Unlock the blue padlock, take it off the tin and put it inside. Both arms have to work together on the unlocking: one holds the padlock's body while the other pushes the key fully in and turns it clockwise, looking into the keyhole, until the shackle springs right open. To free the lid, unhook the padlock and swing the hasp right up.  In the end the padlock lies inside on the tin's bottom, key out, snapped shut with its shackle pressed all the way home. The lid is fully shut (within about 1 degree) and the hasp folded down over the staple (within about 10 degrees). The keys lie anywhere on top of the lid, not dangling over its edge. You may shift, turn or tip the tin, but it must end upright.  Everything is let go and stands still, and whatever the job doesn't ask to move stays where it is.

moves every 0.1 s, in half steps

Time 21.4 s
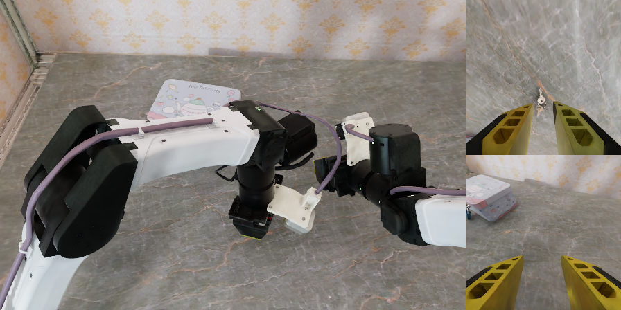C551 R547655371474554580595500531050 L511669344504600496468498405026

L500492508
L500494506
L501496504
hold
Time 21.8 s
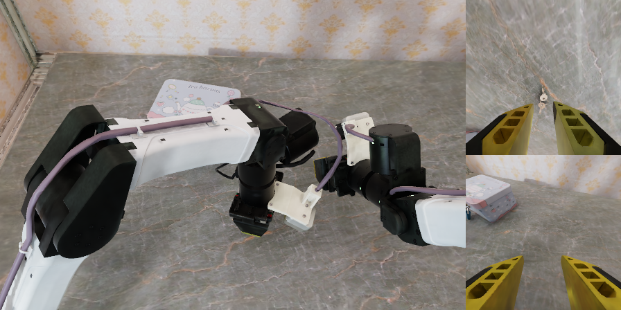C551 R547655371474554580595500531050 L511668345504600498469499405026

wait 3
L496510499
L494516500501498502500
L492520500
L491520498
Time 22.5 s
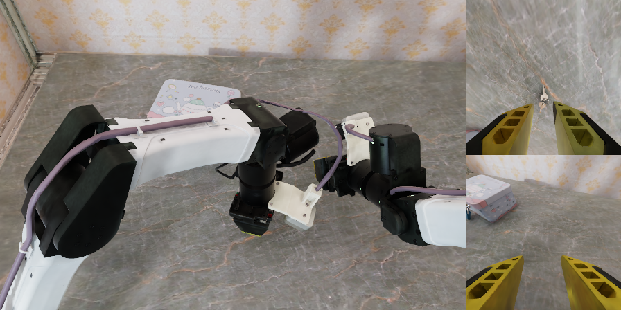C551 R547655371474554580595500531050 L511668345503600498470499405026

L491526498501496502500
L492528500
L492530502
L493530504502496499500
